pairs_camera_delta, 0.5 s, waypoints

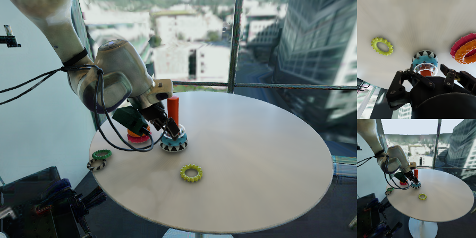R -39 53 670, 33 66 68, -68 -33 65, 88. Camera 420, -3 -88 -47

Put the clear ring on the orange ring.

position x=+9 y=+4 z=+8 rotation rx=-0.1 ry=+0.1 rz=-0.3
